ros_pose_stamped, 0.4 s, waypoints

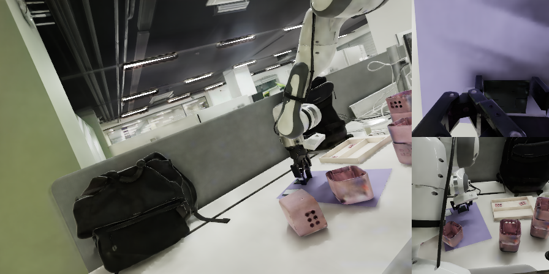R 624 20 10, 0 0 -100, -40 92 0, 56. Camera -83 600 399, 95 -30 -7, -31 -88 -36
pose: {position: {x: 0.6238, y: 0.0202, z: 0.0098}, orientation: {x: -0.202, y: 0.979, z: 0.001, w: 0.001}}
gripper: {position: 0.0563}

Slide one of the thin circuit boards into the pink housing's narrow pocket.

pose: {position: {x: 0.6143, y: 0.0229, z: 0.0067}, orientation: {x: -0.203, y: 0.979, z: -0.001, w: -0.004}}
gripper: {position: 0.0136}
